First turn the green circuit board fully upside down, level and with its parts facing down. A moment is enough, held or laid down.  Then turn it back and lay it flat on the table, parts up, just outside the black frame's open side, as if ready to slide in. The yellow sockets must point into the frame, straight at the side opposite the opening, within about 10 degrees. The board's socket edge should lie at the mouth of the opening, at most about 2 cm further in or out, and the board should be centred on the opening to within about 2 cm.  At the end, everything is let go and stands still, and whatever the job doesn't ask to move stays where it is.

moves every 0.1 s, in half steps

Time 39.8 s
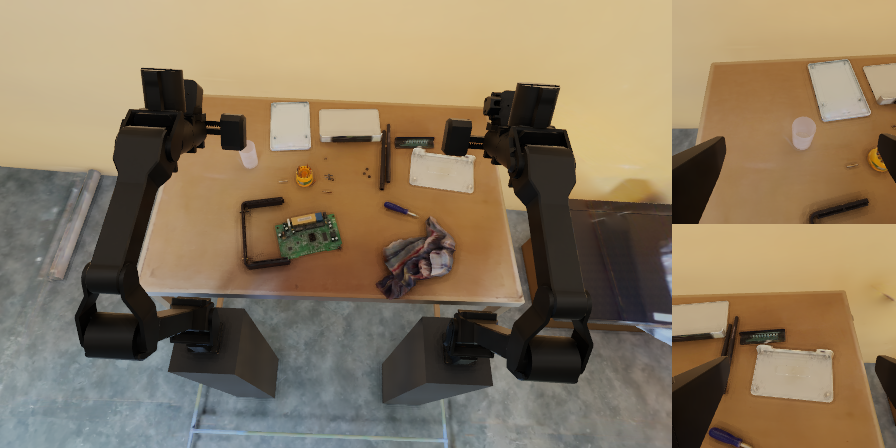C563 R574653378503563578600502495086 L439656383505566575600501493087

L508508502496504503500
L530530503485518510500
L560556503473536519500
L588582498461554529500
L607600488456568535500
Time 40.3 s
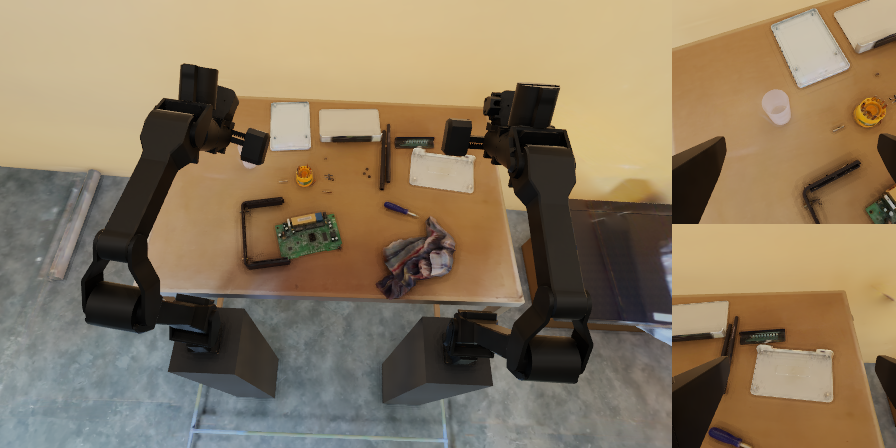C563 R574653378503563578600502495086 L449666383511578561595510471086

L617608471451578539500
L616610455450584541500
L609604439451584539500
L594592433456580535500
L575576434462570527500
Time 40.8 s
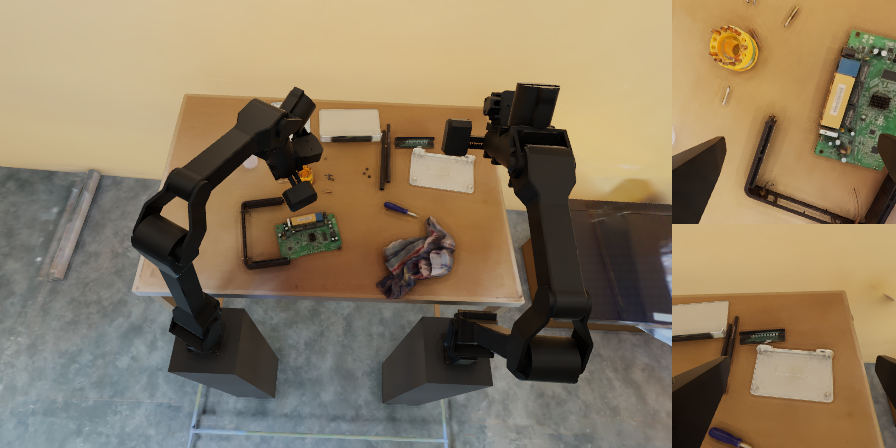C563 R574653378503563578600502495086 L479694370506599511542507409086

L553556445472554521500
L530532466483534514500
L512512486493514505500
hold
hold
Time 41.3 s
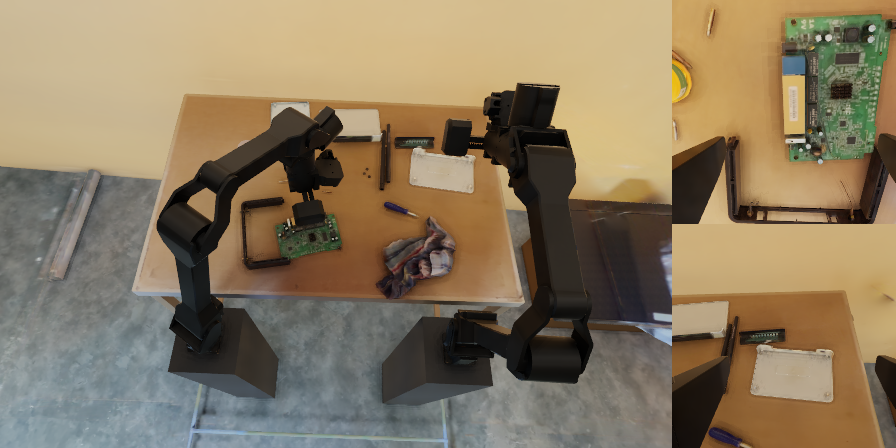C563 R574653378503563578600502495086 L484700364499600499522500402086

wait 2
L497520498
L489564496500496500500
L482596488
L481584485
L490540494
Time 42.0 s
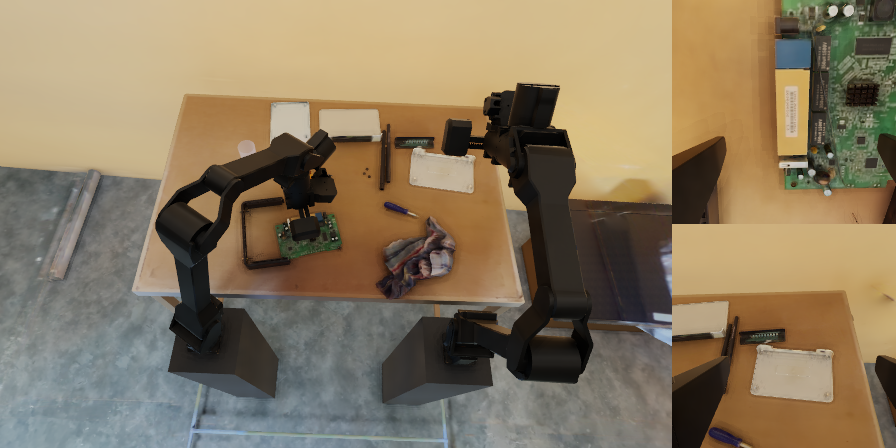C563 R574653378503563578600502495086 L481715362499600499524500403086

L498508499
hold
hold
hold
L500504500500500500463
L500508500500500500463
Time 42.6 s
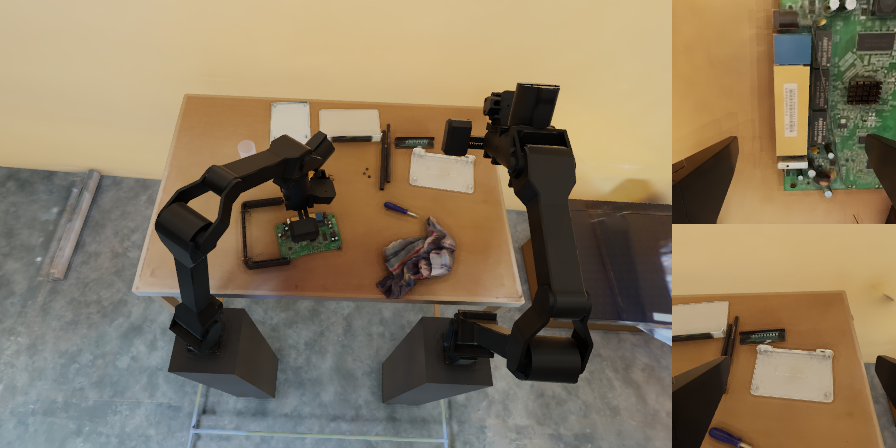C563 R574653378503563578600502495086 L481716362499600499524500403061

L502508501500500500478
L502508501
L502510501500502500506
L500510500
L500510500
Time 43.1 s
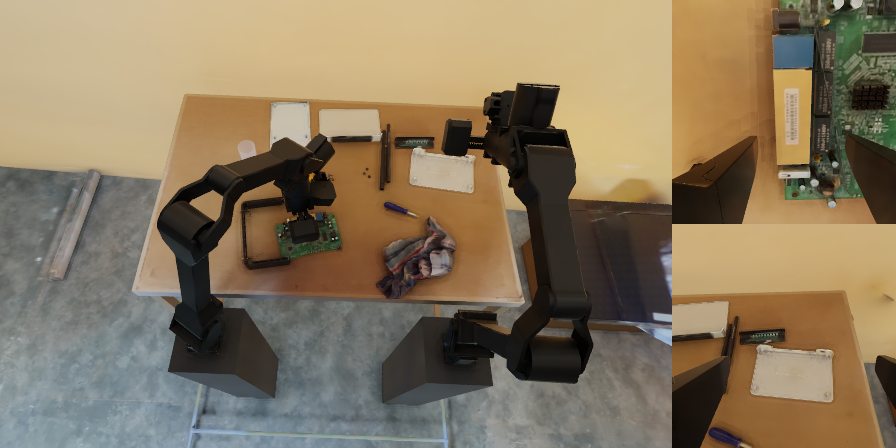C563 R574653378503563578600502495086 L481718362499600499523500403050

L500510500
L500508500
L498510499
L500510500
L502510501
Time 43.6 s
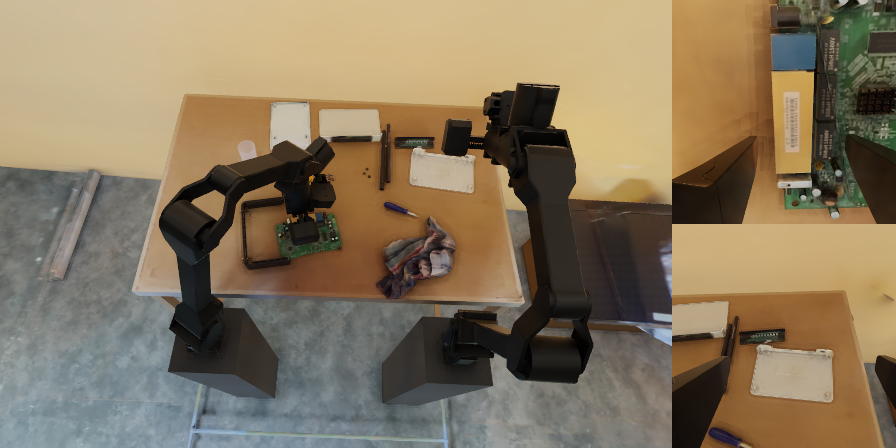C563 R574653378503563578600502495086 L481720362499600499523500403050

L500510500
L498510499
L501510498
L500510500
L500510500
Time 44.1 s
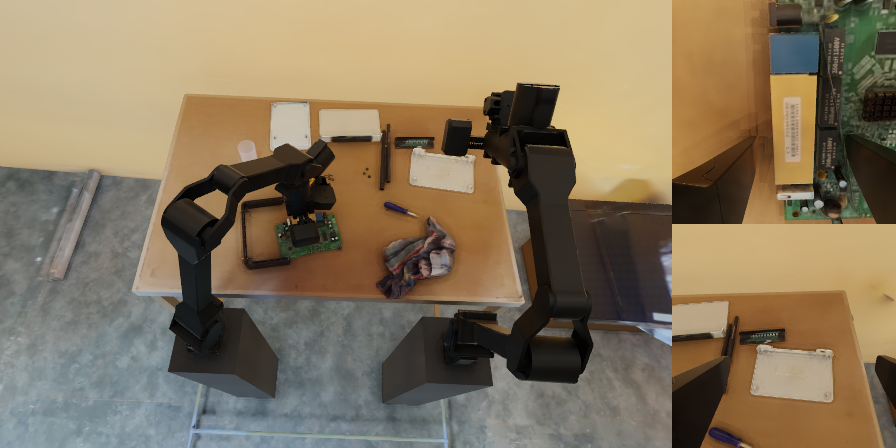C563 R574653378503563578600502495086 L481722362499600499523500403050

L500510500
L499510497
L500500500
L500500500
L500502500
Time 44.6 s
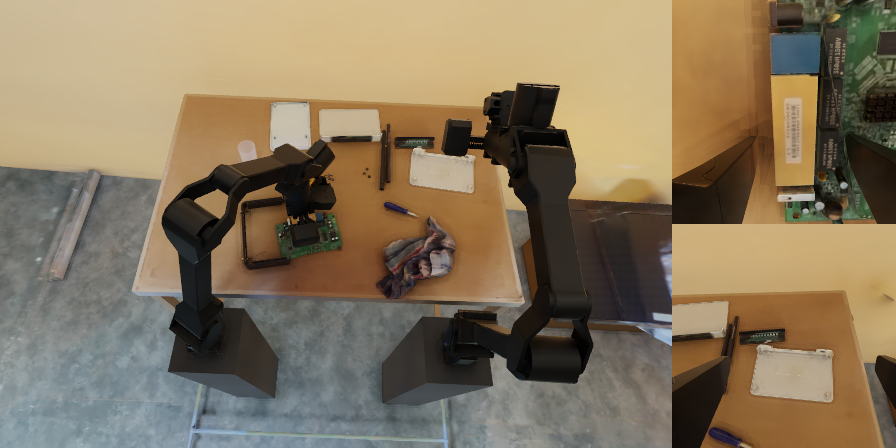C563 R574653378503563578600502495086 L481723362499600499523500403050

hold
hold
L501502498500500500460
L501500498500500500460
L500500500500500500464
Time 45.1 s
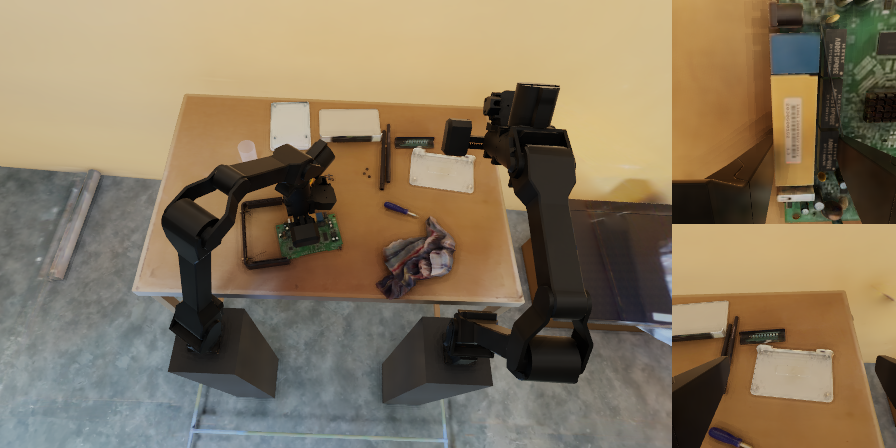C563 R574653378503563578600502495086 L481723362500600499523500403030

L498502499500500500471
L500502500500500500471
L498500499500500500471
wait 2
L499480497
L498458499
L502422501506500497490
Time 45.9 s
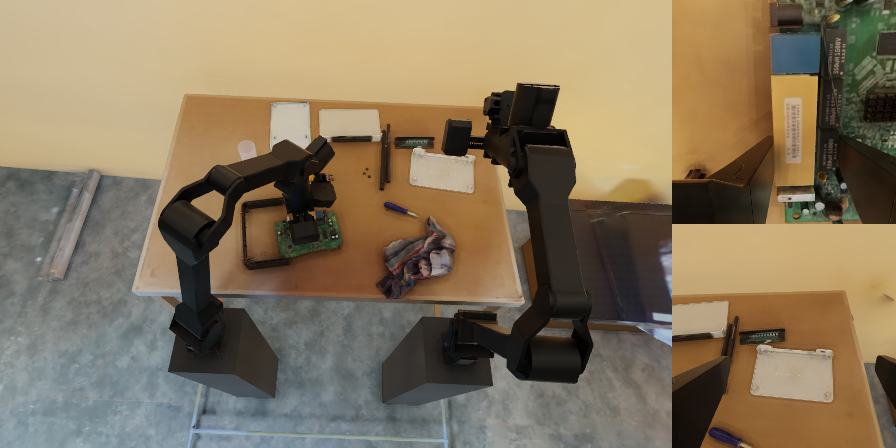C563 R574653378503563578600502495086 L481717362499600500523500403030

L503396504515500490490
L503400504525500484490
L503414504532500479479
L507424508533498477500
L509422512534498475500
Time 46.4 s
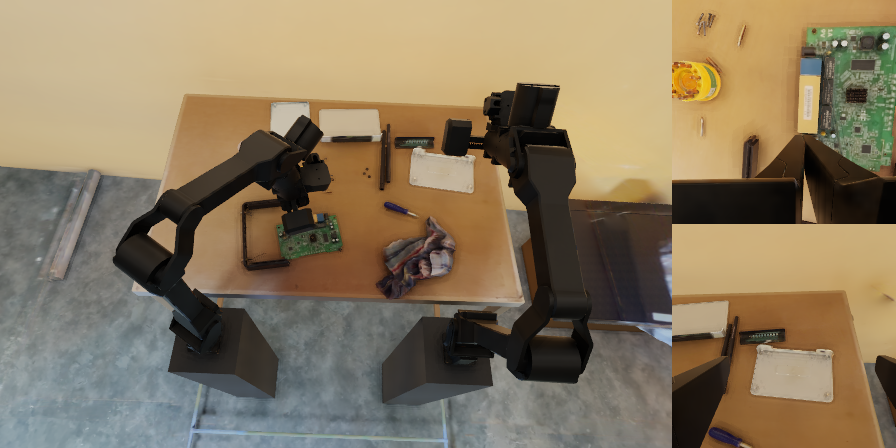C563 R574653378503563578600502495086 L482695363515596522524518405000

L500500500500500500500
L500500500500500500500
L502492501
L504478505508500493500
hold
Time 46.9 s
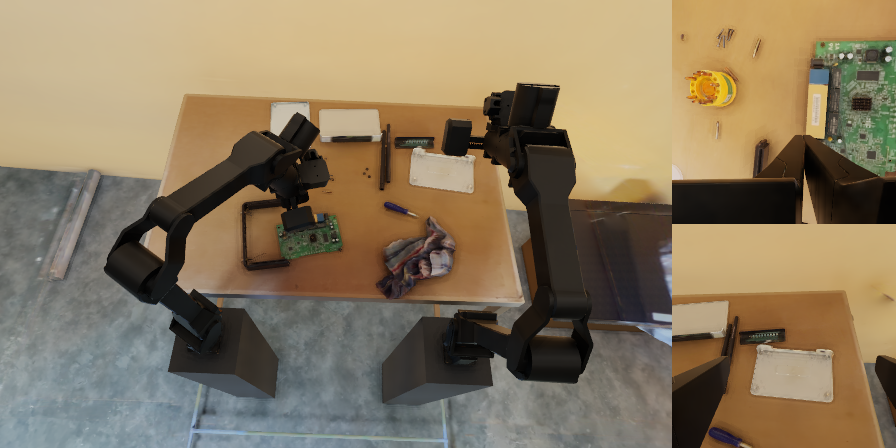C563 R574653378503563578600502495086 L482693364517595525525521405000

hold
L500498500500500500540
L500498500500500500540
L500498500500500500540
L500500500500500500520
hold
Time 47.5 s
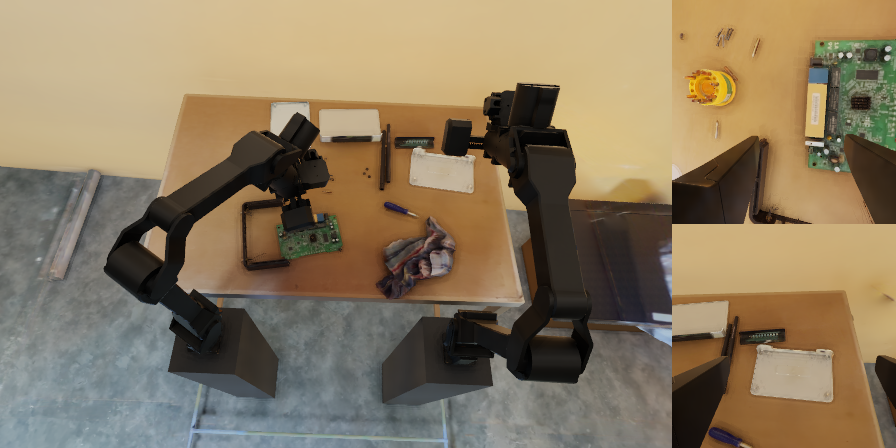C563 R574653378503563578600502495086 L482693364516595525525521405048

hold
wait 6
L500514500495500504500
L503550499484502512500
L502590497473504519500
L496612491466504525500
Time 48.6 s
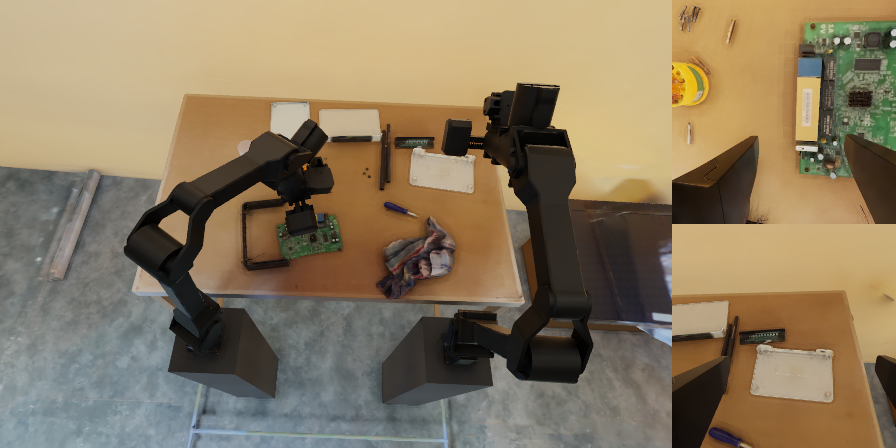C563 R574653378503563578600502495086 L482705364508599513522511403049

L493606487467504523500
L493572487475502516500
L497530494490502506500
L501506498
hold
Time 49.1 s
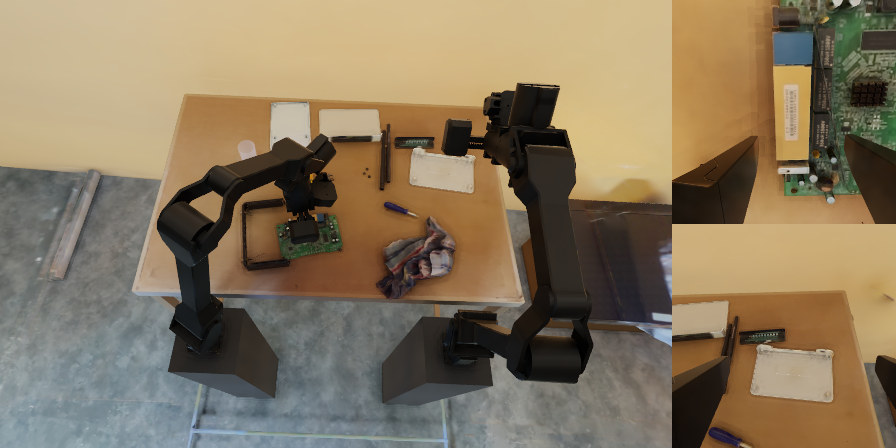C563 R574653378503563578600502495086 L481717362499600500520500402049

hold
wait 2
L500504500
L500508500
L502510501
L502510501
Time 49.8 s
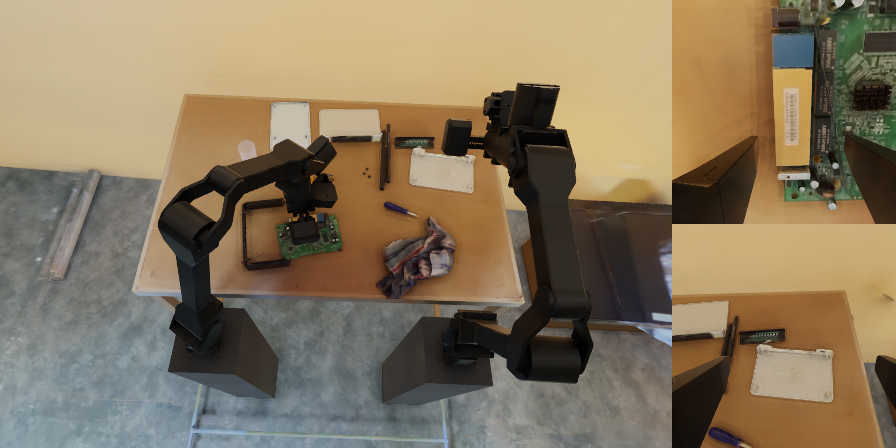C563 R574653378503563578600502495086 L482719362499600500520500402049

L500510500
L500508500
L500510500
L499508502
L498510499
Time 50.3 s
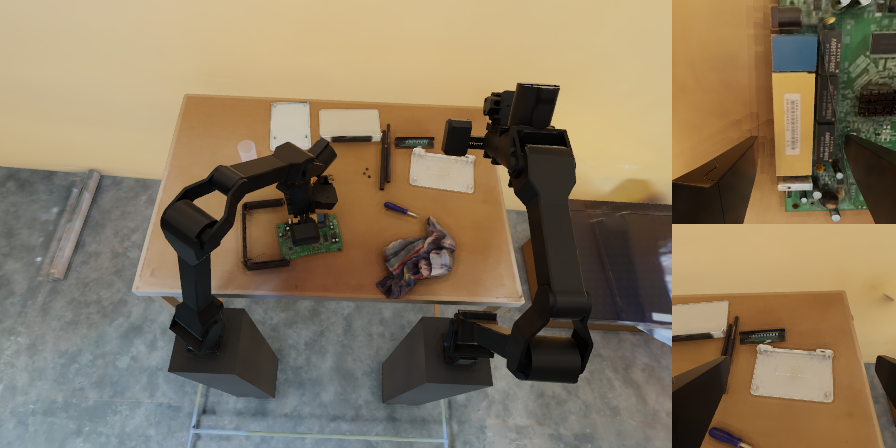C563 R574653378503563578600502495086 L482721362499600500520500402049

L501510498
L500510500
L498510499
L500510500
L500510500
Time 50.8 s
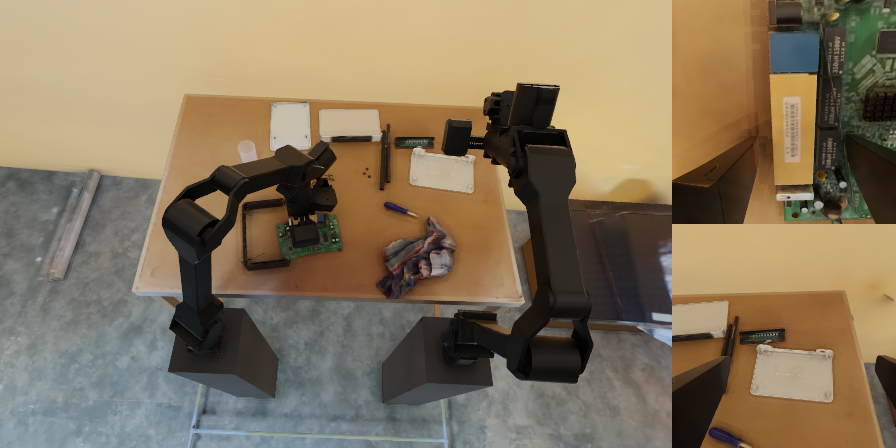C563 R574653378503563578600502495086 L482723362499600500520500402049

L500510500
L500500500
L500500500
L502500501
hold
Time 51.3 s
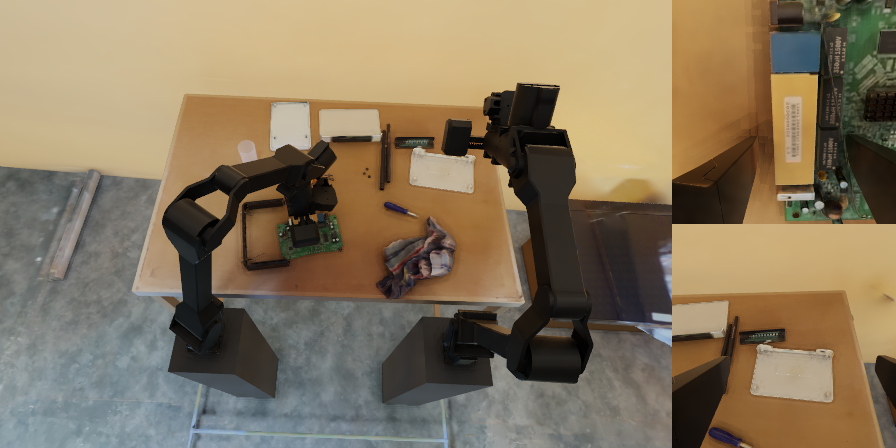C563 R574653378503563578600502495086 L482723362499600500520500402049

hold
L500502500500500500460
L500502500500500500460
L498500499500500500464
L498494503501498498471
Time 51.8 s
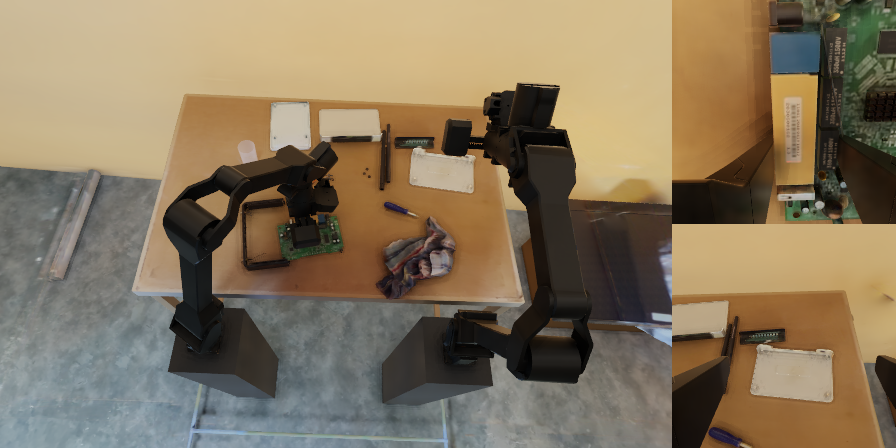C563 R574653378503563578600502495086 L482723362499600500519500402030

L497494501501498498471
L500496500500500500471
hold
hold
hold
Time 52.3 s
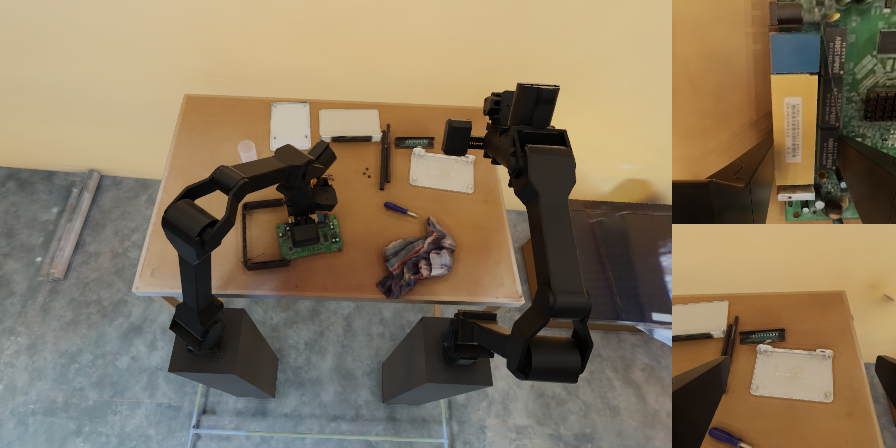C563 R574653378503563578600502495086 L482722362499600500520500402030

hold
L500478500
L500458500
L502422501507500495490
L500400500514500492490
L503400504525500484490
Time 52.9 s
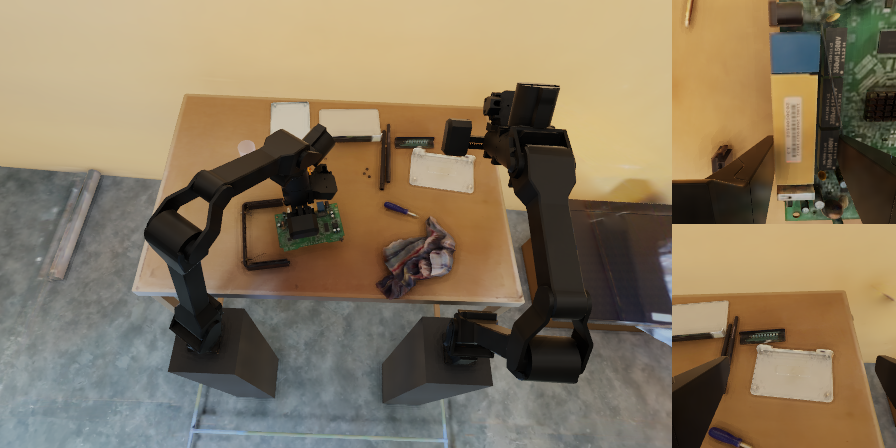C563 R574653378503563578600502495086 L482706362503600506520505402030

L503416504530500478490
L505426507533500477490
L508426511533498477490
L513424518531498476490
L518424526532498475490
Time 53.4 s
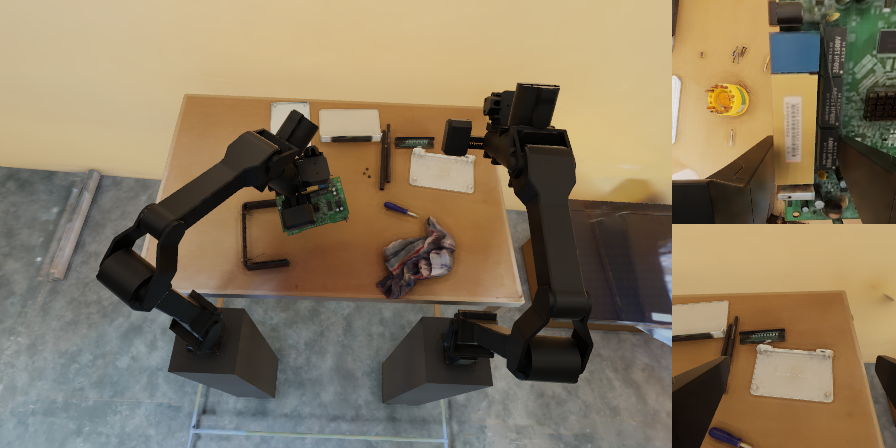C563 R574653378503563578600502495086 L484687365522592533524528407030

L523422533532496475490
L525422537532496475490
L527424538532496475490
L528424536531496474490
L525422534532496472490
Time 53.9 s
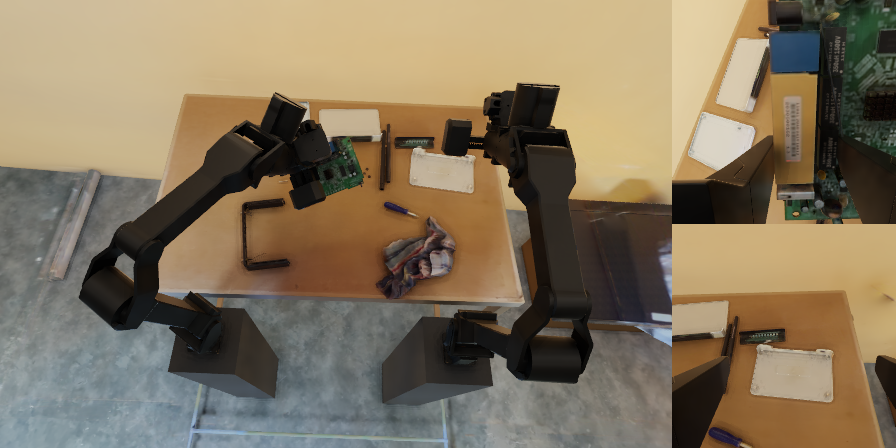C563 R574653378503563578600502495086 L491668374540572557535545418030

L523422533532496472490
L522424530531496474490
L522426526531496474490
L518424521531498474490
L516422520532498472490
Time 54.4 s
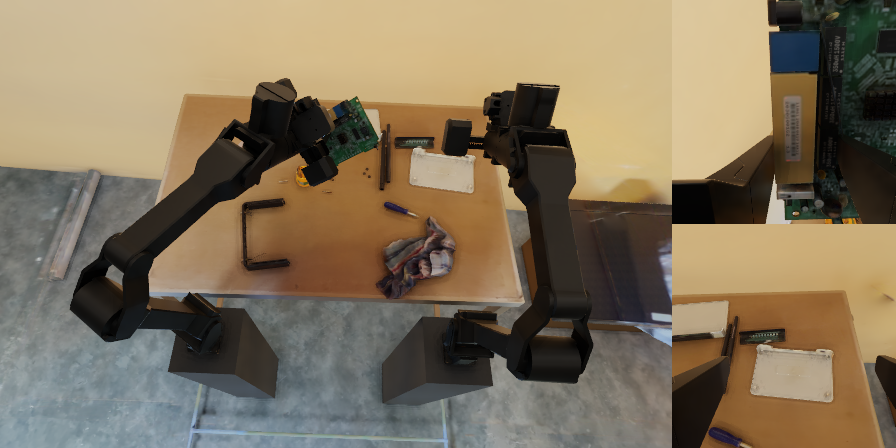C563 R574653378503563578600502495086 L496650381552543574549555433030

L512424516530498471490
L511426513530498471490
L507426508529500473490
L504424505531500474490
L501424498532500472490
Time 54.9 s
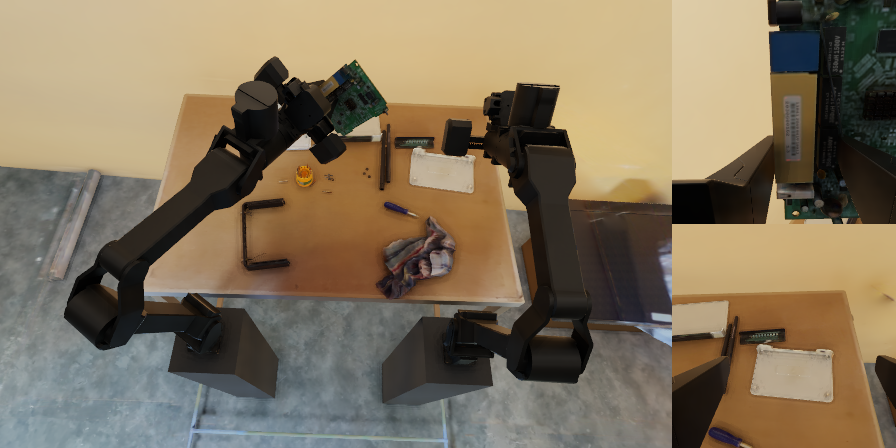C563 R574653378503563578600502495086 L498631384558509581564557448030

L498426495530500471490
L494426490530500471490
L492426486530500471490
L488426480530502471490
L485428478529502473490
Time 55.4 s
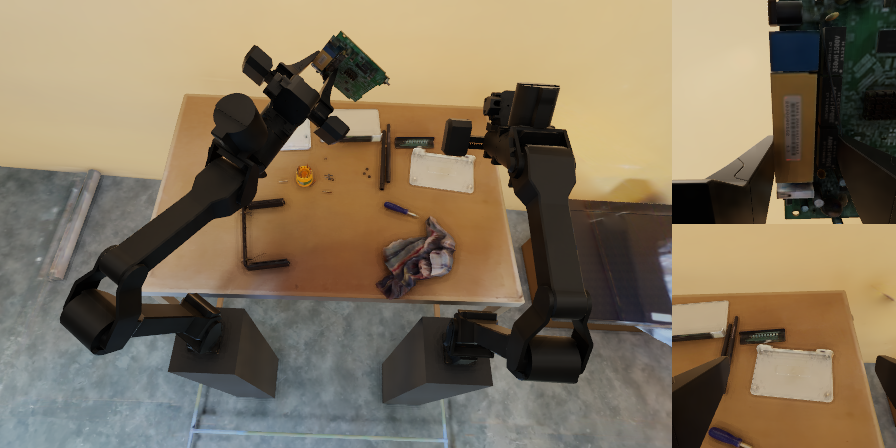C563 R574653378503563578600502495086 L497615381556477579576551460030

L482428471531502474490
L477428467532502472490
L474428460532504472490
L470428458530504471490
L468430455529504473490
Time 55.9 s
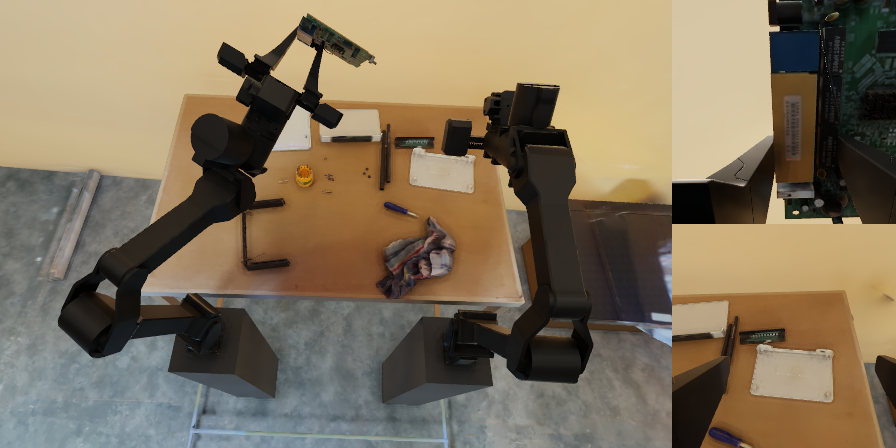C563 R574653378503563578600502495086 L492597373549445568587540471030

L465430451531504474490
L463430447531504474490
L463432443531504474490
L458432440532504472490
L455432436533506473490
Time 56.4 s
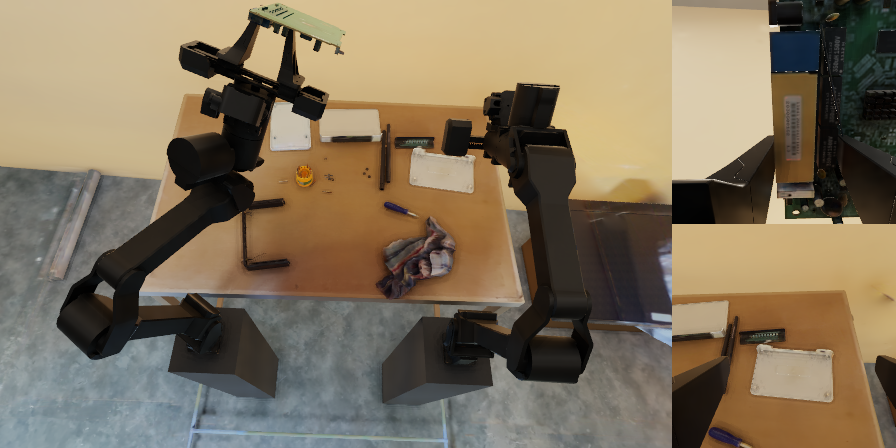C563 R574653378503563578600502495086 L481578359532417545594524477030

L453432433532506475490
L453434433531506474490
L450436429531506474490
L448436428532506475490
L448436425532506475490
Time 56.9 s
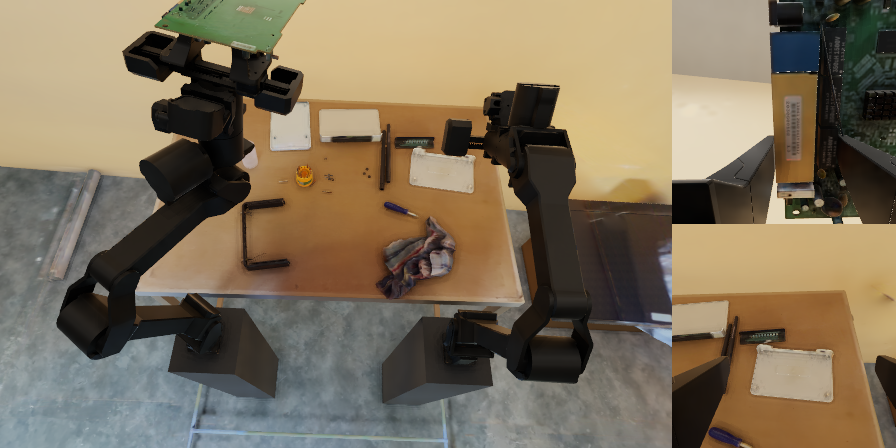C563 R574653378503563578600502495086 L469561341513403519597508476030

L446436424532506475490
L456450439527504481490
L464460450522504485490
L481478473512502491490
L495494493
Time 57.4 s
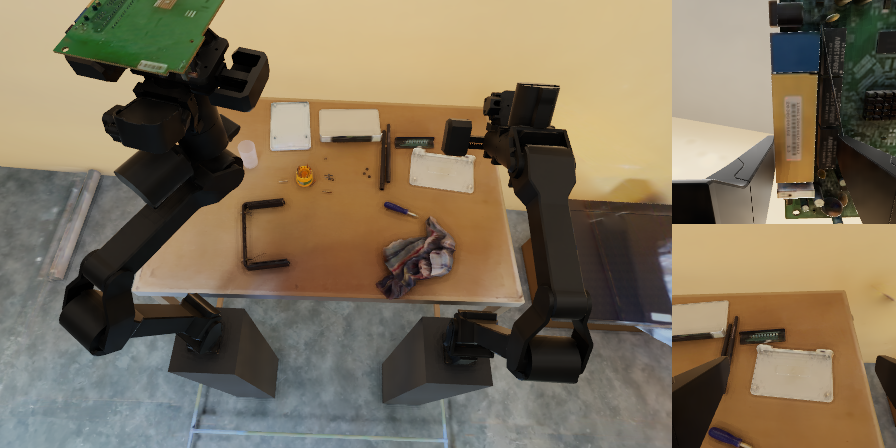C563 R574653378503563578600502495086 L460551329499400500597499474030

hold
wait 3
L501500503
L506500510496502503490
L515502522492504507490
L524504531488506509490
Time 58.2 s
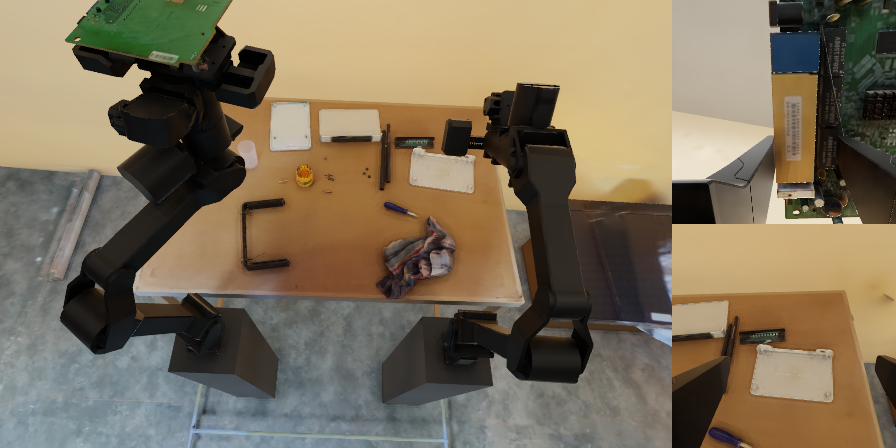C563 R574653378503563578600502495086 L461551331501400502596500473030

L535508544482508513490
L541512555478510515490
L546516562475512516490
L552524572471512518490
L558530578466514520490
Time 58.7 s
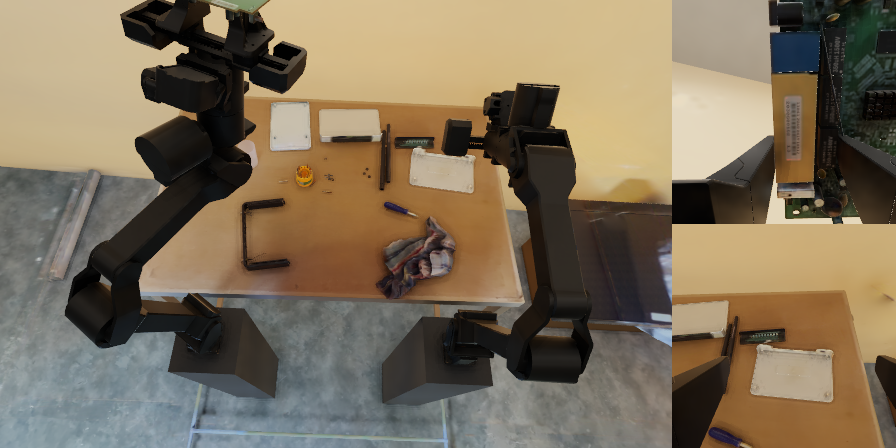C563 R574653378503563578600502495086 L473556347517404524593507463030

L562540582463516521490
L566550587459516521490
L566562591456516521490
L569574591452516521490
L568586588449516522490
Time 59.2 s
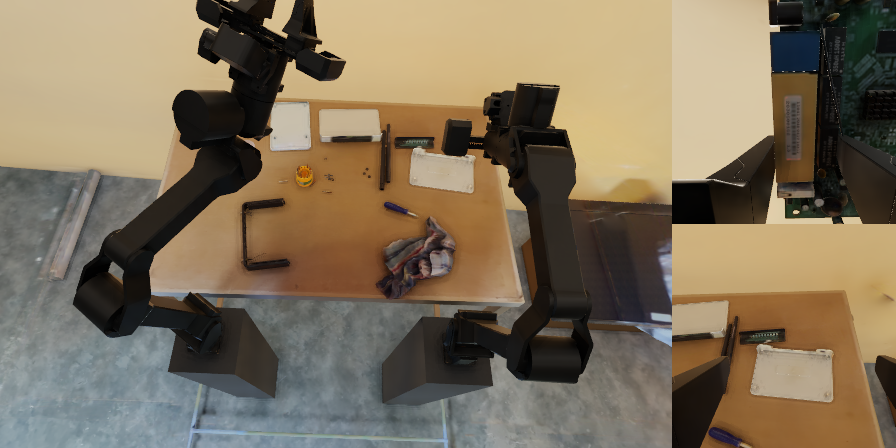C563 R574653378503563578600502495086 L491572369539425554585507448030

L564600586447514521490
L561612580443514521490
L557624575441512520490
L550634567438510521490
L542642555437508518490
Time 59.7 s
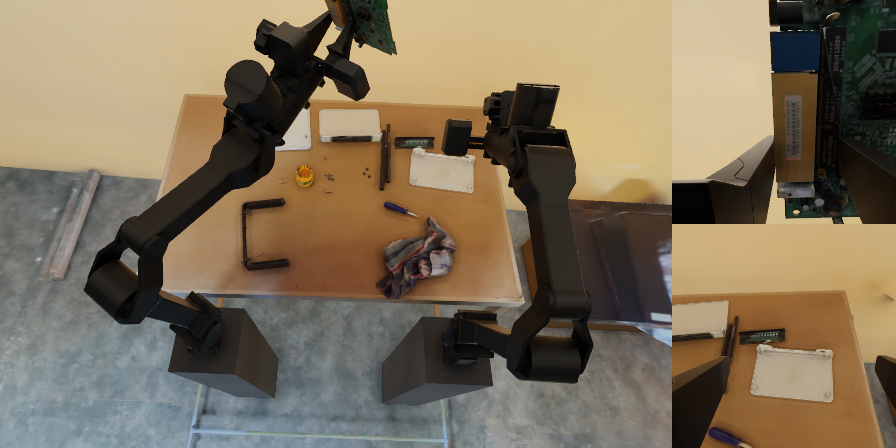C563 R574653378503563578600502495086 L505603388556469576579493439030

L535648544437506520490
L527652533435504519490
L519656520435502519490
L508654507436498517490
L498652495437496520490
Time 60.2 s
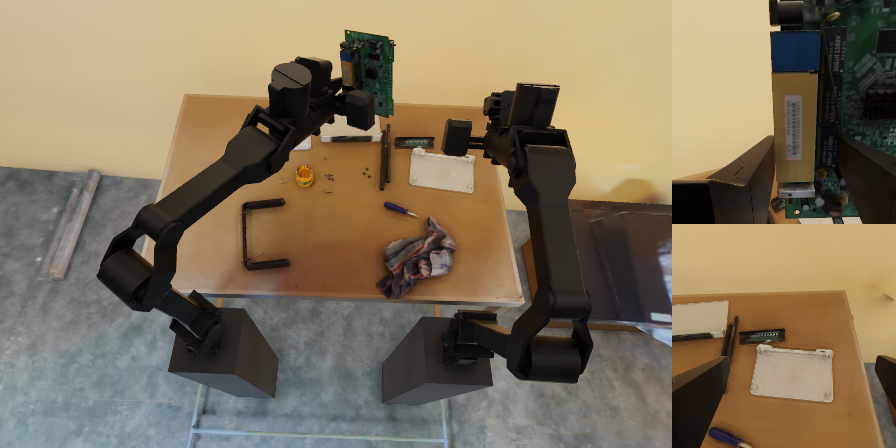C563 R574653378503563578600502495086 L509642393558524578581473448030

L489648483437494520490
L482640471437492520490
L473630462439490519490
L466620454443488521490
L463608447445486520490
